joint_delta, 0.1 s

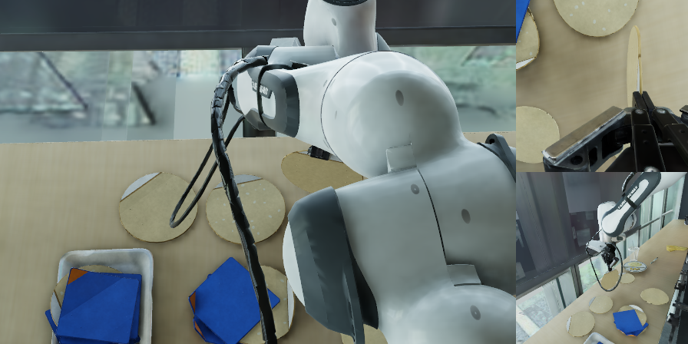R joints 14 47 -9 -89 9 136 107, 694 84 155, 0 1 -100, 96 -27 0, 3. Camera -10 190 1211, 53 0 -85, -1 -100 0

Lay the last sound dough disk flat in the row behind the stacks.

R501495499492500503501500
